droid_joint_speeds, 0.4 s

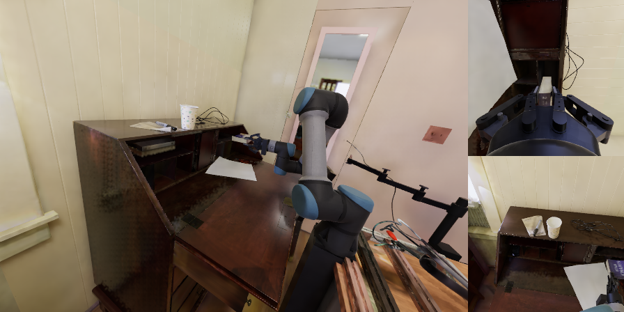R joints -240 -55 122 -237 -30 -99, 569 -291 186, 100 0 -9, 9 0 100, 28. Camera 193 678 422, 39 -86 -32, -87 -46 17

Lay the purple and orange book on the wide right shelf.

[0.06, 0.08, -0.22, 0.23, 0.10, -0.09, 1.00]
